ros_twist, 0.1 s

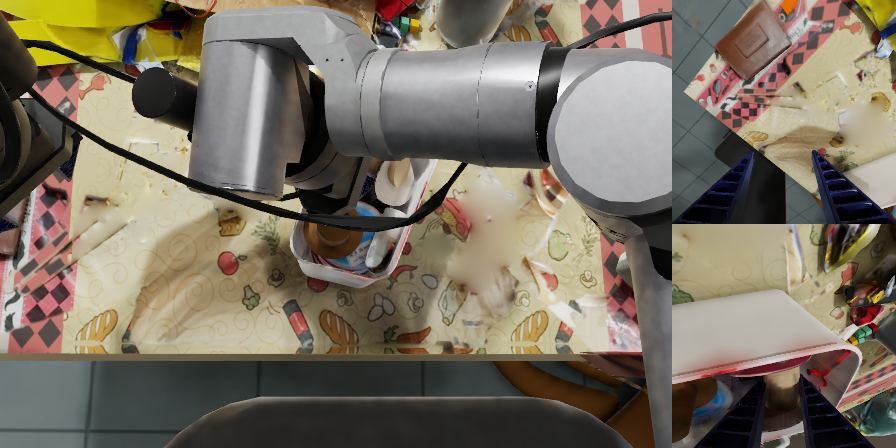R 390 -72 90, 15 -33 -93, 91 -31 26, 30. L 331 232 182, 6 6 -100, 71 -70 0, 57. Camera 148 1 858, 23 -4 -97, -1 -100 4

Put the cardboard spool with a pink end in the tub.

right_twist: {linear: {x: 0.001, y: 0.000, z: -0.009}, angular: {x: -0.01, y: 0.00, z: -0.05}}
right_gripper: {position: 0.043}
left_twist: {linear: {x: 0.000, y: 0.000, z: 0.000}, angular: {x: 0.00, y: 0.00, z: 0.00}}
left_gripper: {position: 0.056}
